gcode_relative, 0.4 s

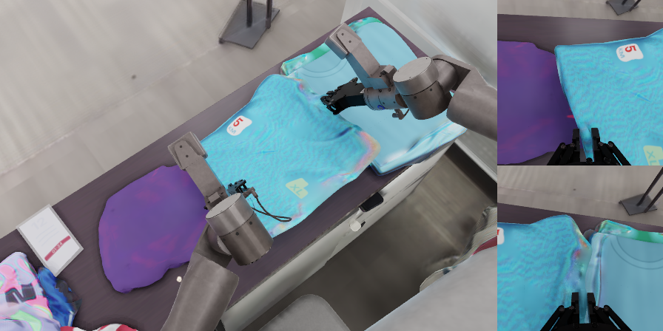R 460 -410 114, 62 10 -78, 15 -99 0, 10. L 418 -114 112, 50 -28 -82, -10 -96 27, 15. Camera 125 59 943, 34 -26 -90, -61 -79 0

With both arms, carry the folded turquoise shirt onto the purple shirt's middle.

T1 G91 G1 X0.3 Y0.2 Z0.0 A0.0 B0.0 C0.0 S0.0
T2 G91 G1 X0.5 Y0.4 Z0.3 A0.0 B0.0 C0.0 S0.0
